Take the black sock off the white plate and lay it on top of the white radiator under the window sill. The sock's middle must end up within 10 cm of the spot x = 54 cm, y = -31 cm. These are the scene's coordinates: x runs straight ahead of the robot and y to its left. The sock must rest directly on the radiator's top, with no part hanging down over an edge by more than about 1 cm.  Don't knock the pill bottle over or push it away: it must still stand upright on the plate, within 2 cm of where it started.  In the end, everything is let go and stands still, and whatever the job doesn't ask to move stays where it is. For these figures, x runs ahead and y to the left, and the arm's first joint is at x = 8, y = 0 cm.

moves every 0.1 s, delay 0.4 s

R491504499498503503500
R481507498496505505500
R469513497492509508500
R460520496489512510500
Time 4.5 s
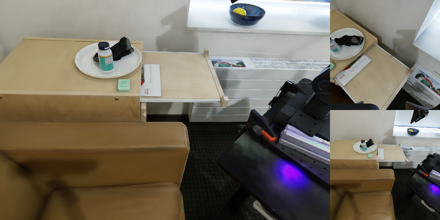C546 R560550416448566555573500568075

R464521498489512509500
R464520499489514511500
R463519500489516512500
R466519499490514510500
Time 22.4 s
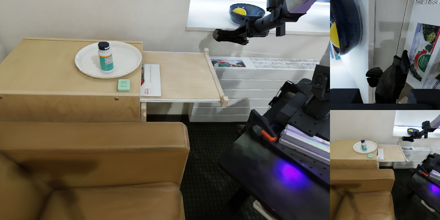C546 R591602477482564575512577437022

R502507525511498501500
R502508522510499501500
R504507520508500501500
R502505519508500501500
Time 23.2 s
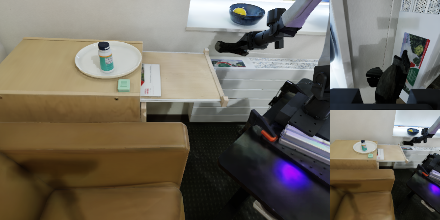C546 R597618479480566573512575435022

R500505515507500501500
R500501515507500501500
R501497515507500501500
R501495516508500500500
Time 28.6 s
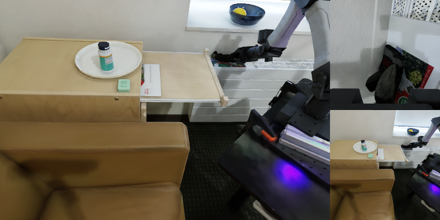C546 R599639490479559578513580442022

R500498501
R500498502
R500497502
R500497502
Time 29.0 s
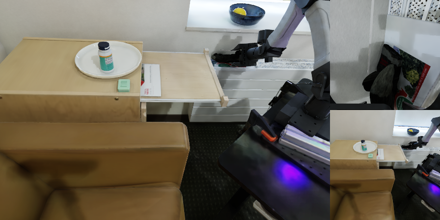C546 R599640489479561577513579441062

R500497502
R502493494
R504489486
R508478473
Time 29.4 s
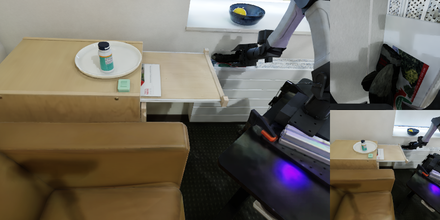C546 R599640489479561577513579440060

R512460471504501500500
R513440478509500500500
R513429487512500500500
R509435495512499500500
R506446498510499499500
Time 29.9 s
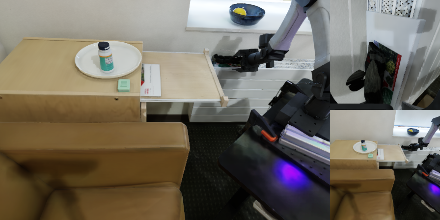C546 R600643478479567571513574434060

R503465502507499499500
R502480501504499499500
R502489501
R502491501
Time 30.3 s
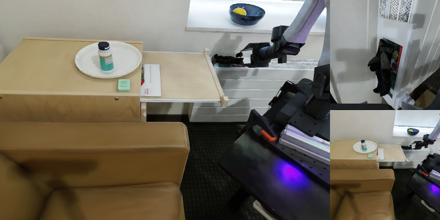C546 R603628470479564574511577437060

R502491502
R502490503
R502490503
R501491503
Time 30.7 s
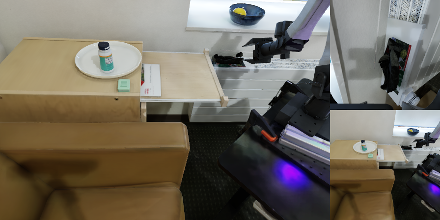C546 R603623470479562576512579440060

R501495502
hold
hold
hold
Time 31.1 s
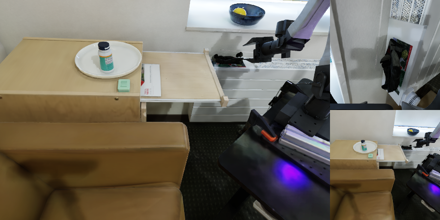C546 R604621471479561577512579440060

hold
hold
hold
hold
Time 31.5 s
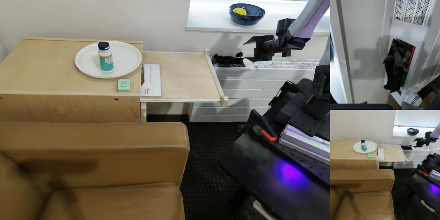C546 R604620471479560577513580441060

hold
hold
hold
hold
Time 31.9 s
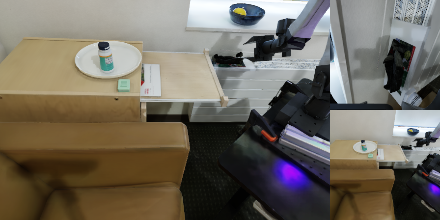C546 R604620471479560577513580441060

hold
hold
hold
hold
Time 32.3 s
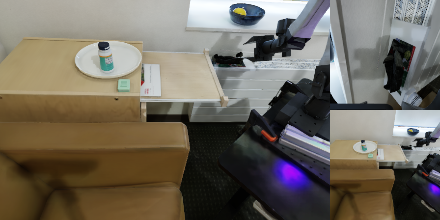C546 R604620471479560577513580441060

hold
hold
hold
hold
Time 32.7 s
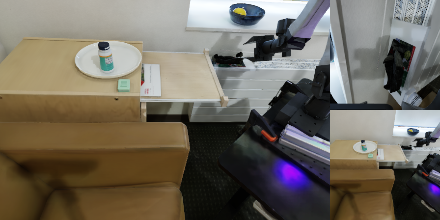C546 R604620471479560577513580441060

done
